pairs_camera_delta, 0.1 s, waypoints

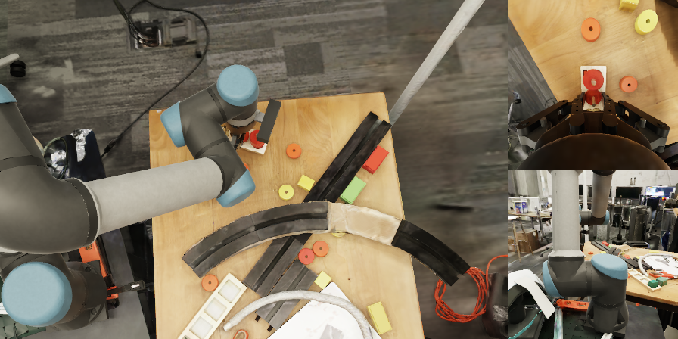R -31 -87 1210, -1 25 97, -32 92 -24, 34. Camera 1181, 0 -25 -97

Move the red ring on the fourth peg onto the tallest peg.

position x=+0 y=-2 z=-6 rotation rx=+0.0 ry=+0.3 rz=+0.8 grip=-34
